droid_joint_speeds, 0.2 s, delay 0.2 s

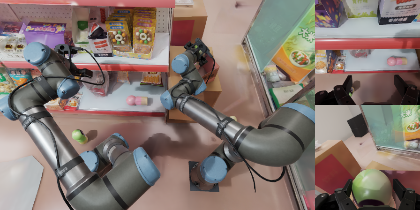R joints -48 -83 -116 -38 32 78, 599 -250 560, 77 -46 -43, -62 -69 -38, 85. L joints -46 -54 -111 -86 71 40, 375 356 574, 47 -3 -88, 0 -100 4, 88. Camera -169 -32 1239, 51 1 -86, 4 -100 1

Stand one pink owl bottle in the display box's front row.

[0.47, 0.47, 0.01, -1.23, -0.18, 0.86, 0.02, -0.50, 0.25, 0.23, -0.35, 0.43, -0.11, 0.00]
